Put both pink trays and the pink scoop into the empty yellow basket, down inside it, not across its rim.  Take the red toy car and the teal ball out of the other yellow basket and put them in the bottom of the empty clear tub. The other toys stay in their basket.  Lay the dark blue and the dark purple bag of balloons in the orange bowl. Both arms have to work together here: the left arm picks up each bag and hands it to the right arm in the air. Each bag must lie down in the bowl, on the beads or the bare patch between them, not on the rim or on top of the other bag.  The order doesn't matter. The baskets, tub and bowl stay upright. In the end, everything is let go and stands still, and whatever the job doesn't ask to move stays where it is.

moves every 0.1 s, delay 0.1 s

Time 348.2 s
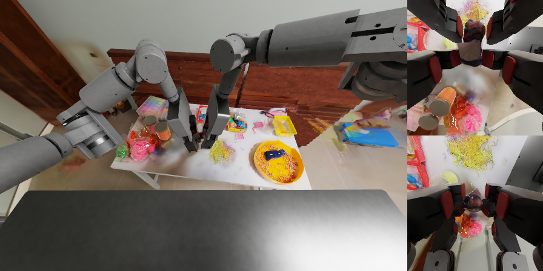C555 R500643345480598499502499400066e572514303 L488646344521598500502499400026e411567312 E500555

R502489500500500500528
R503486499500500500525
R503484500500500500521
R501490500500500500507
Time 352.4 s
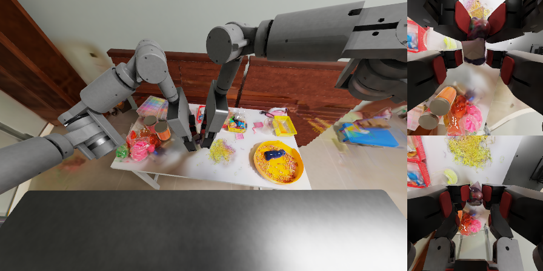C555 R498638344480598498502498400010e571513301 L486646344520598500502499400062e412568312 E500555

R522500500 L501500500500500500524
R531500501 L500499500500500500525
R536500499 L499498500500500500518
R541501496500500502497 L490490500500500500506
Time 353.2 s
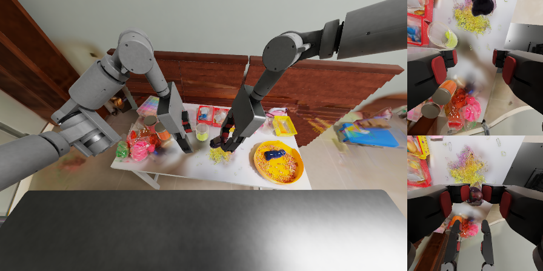C555 R524640340475597498503499400009e598503302 L480640343520598499503499400106e408566312 E500555

R552507484501500506497e556491481 L442490488497483505500
R552507484501501507497 L438492487497481505500
R552508483500501507497 L439492487497482505500
R553509484500501506497 L439492487497482506500e471503497
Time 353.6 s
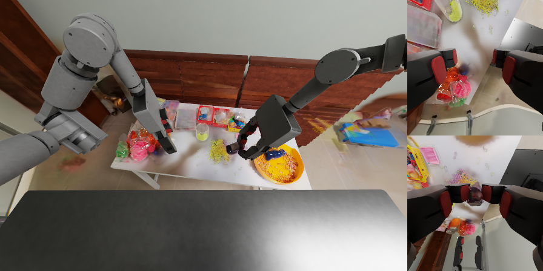C555 R549644332465594498502499400009e626500294 L454634338513599500528497404106e394567312 E500555

R553509482500501506497 L439491487498482505500
R553508482500501506497 L439491487499482505500
R553508483500500506497e549518465 L439492487499481505500
R552509482500500506497e544521463 L443492487499482505500e453483490
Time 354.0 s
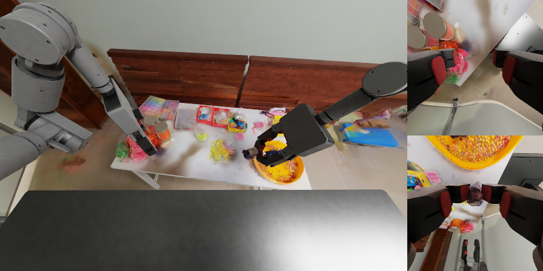C555 R571647326457590499503500400008e651507282 L429630332506600500553497415106e381567310 E500555

R552509481499501507497 L445492488499483505500e449476487
R552510484500501507497 L458493492500487503500
R552513483500501506497 L470495495500491502500
R545520487499501504497 L484497497500496502500e482487493
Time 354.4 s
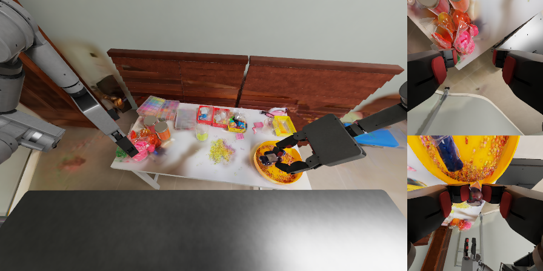C555 R593652319449586499503501400008e667517268 L408627328499600500570500429106e365562305 E500555

R539525492 L495499499e487486496
R528522496
R520518498
R509510499
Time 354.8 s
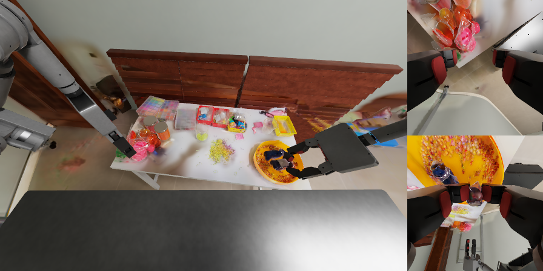C555 R607660317447585499502500400008e671523265 L407627327499600499571501430106e361558304 E500555

R502503499 Le497497499
Le496496498
hold
hold
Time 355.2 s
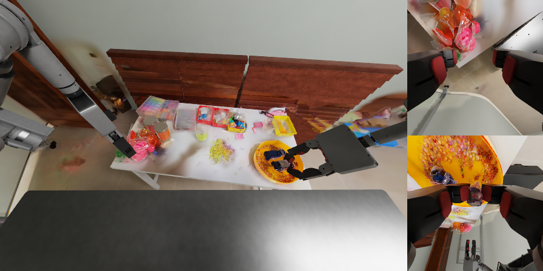C555 R610662317447585499502500400007e671524266 L407627327498600499572501430106e361558303 E500555

hold
R498507503
R496515505
R495517506
R495516505
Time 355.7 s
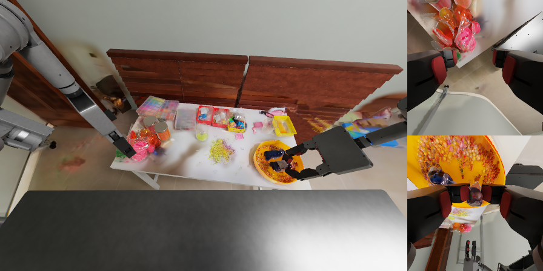C555 R608666318446584499502500400007e671526269 L407627327499600499572501430106e361558303 E500555

R497514502
R499513500
R500507499
R501502499
